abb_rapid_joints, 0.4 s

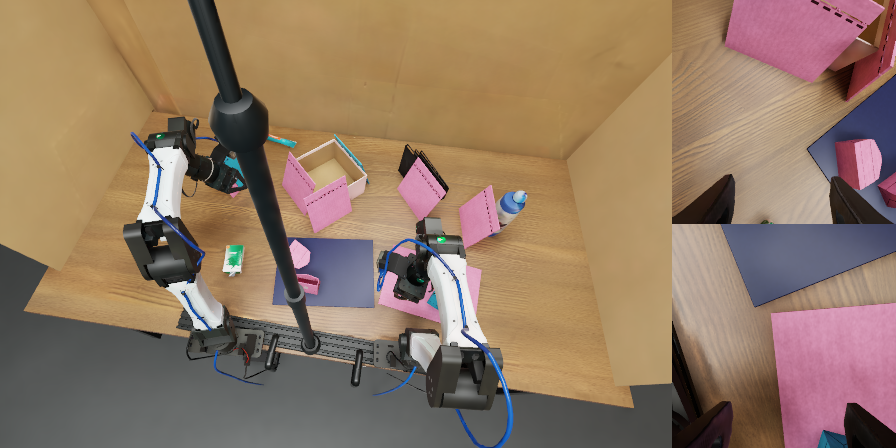R joints 2 65 50 -77 -12 -69, 158 -209 133, -3 21 -98, 94 -32 -10, 59. L joints 14 105 100 -75 34 40, 389 251 219, 27 -50 -82, -52 -79 31, 47. Camera -126 -47 1003, 46 2 -89, 8 -100 1
T_ROB_R: MoveAbsJ [2.3,65.0,50.0,-77.0,-12.5,-69.2], vmax, fine, tool0;
T_ROB_R: g_MoveTo 58.8;
T_ROB_L: MoveAbsJ [14.5,105.1,100.2,-75.0,33.8,39.8], vmax, fine, tool0;
T_ROB_L: g_MoveTo 47.1;

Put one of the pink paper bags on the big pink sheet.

T_ROB_R: MoveAbsJ [22.4,68.8,54.9,-72.9,-13.4,-51.0], vmax, fine, tool0;
T_ROB_R: g_MoveTo 59.7;
T_ROB_L: g_MoveTo 46.5;
